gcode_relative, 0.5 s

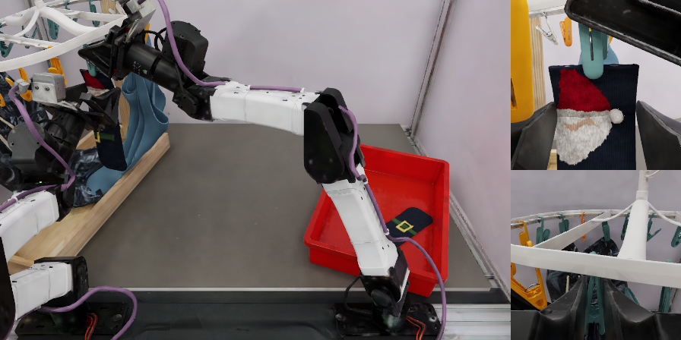R 285 267 447, 25 89 37, 95 -30 7, 13. L 283 264 366, 81 -24 54, -29 -96 0, 69. Camera -462 -50 712, 81 0 -59, 0 -100 0

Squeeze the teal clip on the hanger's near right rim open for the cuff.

T1 G91 G1 X1.0 Y-0.4 Z0.3 A0.1 B0.1 C-0.3 S37.6
T2 G91 G1 X-0.3 Y-0.7 Z1.5 A0.1 B-0.1 C-0.2 S57.2
